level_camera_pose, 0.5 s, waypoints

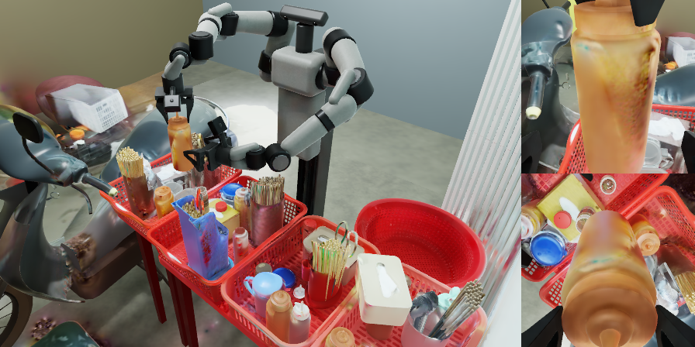R -242 511 1026, -1 100 1, -99 -1 -13, 56. L -186 583 988, -84 8 54, 54 0 84, 89. Camera 983, 0 56 83, 100 0 0
R440628506499600501401499487056 L453646497416508554554500584089

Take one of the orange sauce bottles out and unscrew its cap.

R440628506500600500401500487015 L438648507416508554554501584090
